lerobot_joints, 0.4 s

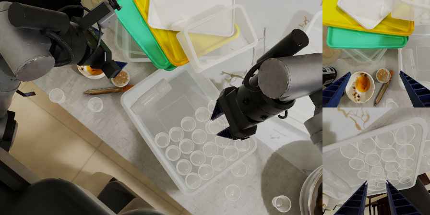R joints -92 -30 77 -66 -109 83 -3, 351 -5 112, -26 13 -96, -55 -84 4, 39. L joints -3 38 27 -139 52 102 87, 340 326 166, 55 -13 -82, -25 -97 -2, 103. Camera 173 41 821, 18 14 -97, 61 -80 0
{"right_j1.pos": -91.7, "right_j2.pos": -30.4, "right_j3.pos": 77.2, "right_j4.pos": -65.7, "right_j5.pos": -108.8, "right_j6.pos": 83.1, "right_j7.pos": -3.2, "right_grip.pos": 38, "left_j1.pos": -2.5, "left_j2.pos": 38.0, "left_j3.pos": 26.9, "left_j4.pos": -139.5, "left_j5.pos": 52.3, "left_j6.pos": 102.0, "left_j7.pos": 86.7, "left_grip.pos": 100}

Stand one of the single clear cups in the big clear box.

{"right_j1.pos": -91.5, "right_j2.pos": -31.7, "right_j3.pos": 77.8, "right_j4.pos": -75.6, "right_j5.pos": -107.4, "right_j6.pos": 74.0, "right_j7.pos": 20.8, "right_grip.pos": 35, "left_j1.pos": -2.5, "left_j2.pos": 38.0, "left_j3.pos": 26.9, "left_j4.pos": -139.5, "left_j5.pos": 52.3, "left_j6.pos": 102.0, "left_j7.pos": 86.7, "left_grip.pos": 100}
